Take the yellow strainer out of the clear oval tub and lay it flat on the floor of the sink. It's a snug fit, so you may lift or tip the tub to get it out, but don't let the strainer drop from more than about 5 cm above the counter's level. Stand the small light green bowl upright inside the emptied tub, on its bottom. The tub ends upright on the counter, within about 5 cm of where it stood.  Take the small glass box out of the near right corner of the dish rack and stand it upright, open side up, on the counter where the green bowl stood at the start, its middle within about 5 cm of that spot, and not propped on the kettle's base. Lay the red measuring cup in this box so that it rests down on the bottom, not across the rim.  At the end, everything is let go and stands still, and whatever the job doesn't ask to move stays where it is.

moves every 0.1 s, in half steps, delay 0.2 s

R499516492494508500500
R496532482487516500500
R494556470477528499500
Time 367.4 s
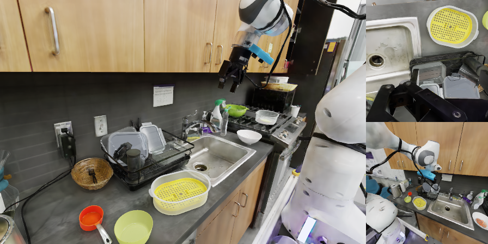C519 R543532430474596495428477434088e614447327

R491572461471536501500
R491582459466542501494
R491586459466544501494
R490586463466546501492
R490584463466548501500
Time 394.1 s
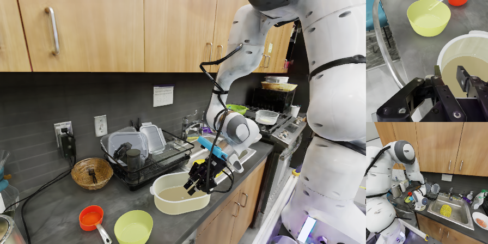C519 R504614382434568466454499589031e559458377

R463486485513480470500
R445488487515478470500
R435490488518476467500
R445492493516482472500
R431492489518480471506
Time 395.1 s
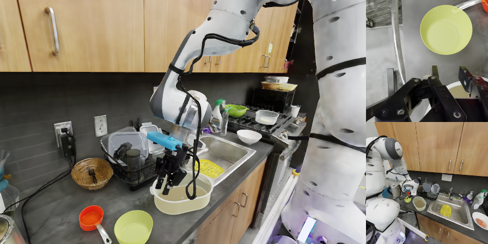C519 R483609372473590465431507572037e551454359

R423514496519482475506
R417516492518478471506
R429514496515482474500
R420518495515480474500
R416522494517478469500
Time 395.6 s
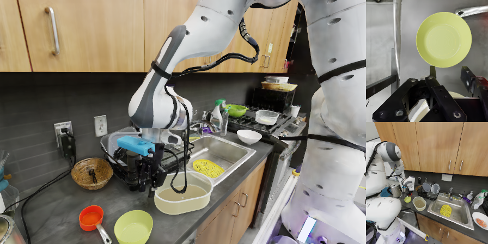C519 R471610368494596472423514562043e544458355

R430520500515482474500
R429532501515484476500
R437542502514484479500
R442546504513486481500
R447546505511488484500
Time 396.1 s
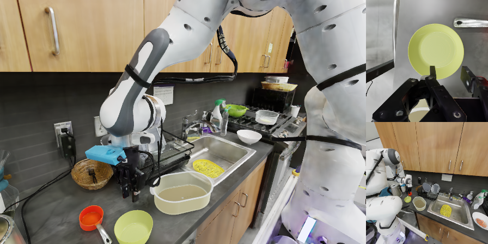C519 R460613364512597479419522554043e533466351

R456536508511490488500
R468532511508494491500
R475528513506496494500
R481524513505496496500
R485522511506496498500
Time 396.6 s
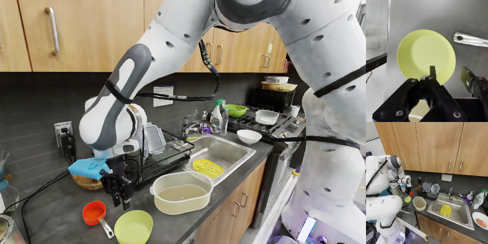C519 R455619363520597484418526550043e526474349

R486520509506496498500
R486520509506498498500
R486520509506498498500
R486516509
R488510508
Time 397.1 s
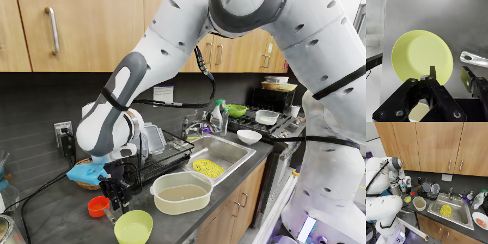C519 R454623363522596484418527550043e523477349

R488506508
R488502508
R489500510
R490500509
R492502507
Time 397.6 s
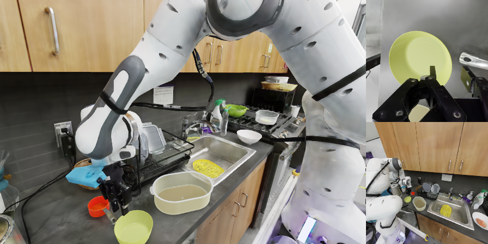C519 R453624364522596485418527550043e522479349

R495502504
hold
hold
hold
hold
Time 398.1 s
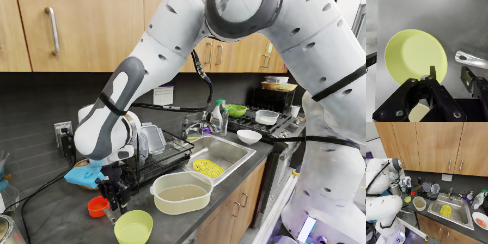C519 R452624365522597487417526550043e522480349

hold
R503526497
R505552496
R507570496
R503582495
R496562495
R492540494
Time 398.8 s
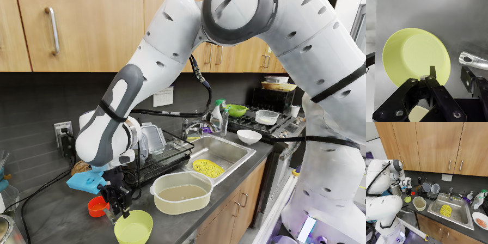C519 R455631365524596487418527550043e520483350

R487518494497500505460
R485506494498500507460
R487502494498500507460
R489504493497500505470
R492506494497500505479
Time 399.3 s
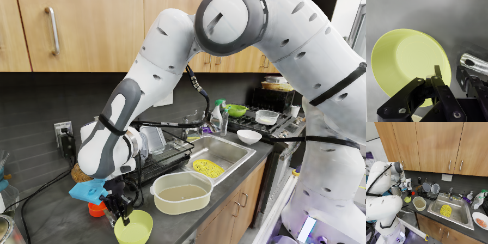C519 R455636365525596488418527550020e518487350

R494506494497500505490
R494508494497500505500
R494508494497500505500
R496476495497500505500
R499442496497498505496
